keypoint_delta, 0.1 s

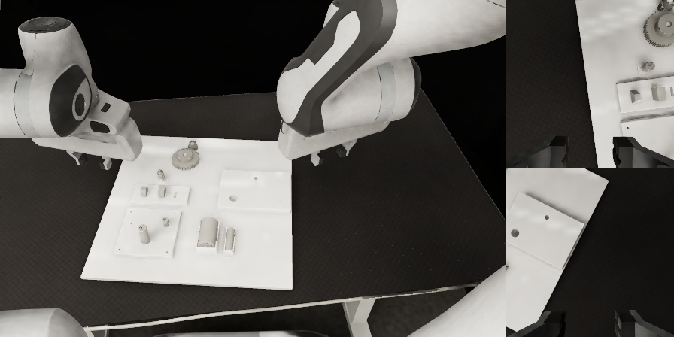R 141 555 562, 0 100 0, 91 0 41, 38. L -298 600 587, -1 100 1, 98 2 -21, 33. Camera 726, 0 73 69, 100 0 0

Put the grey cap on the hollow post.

R500500500496500498504500502 L477473465508500493498501499
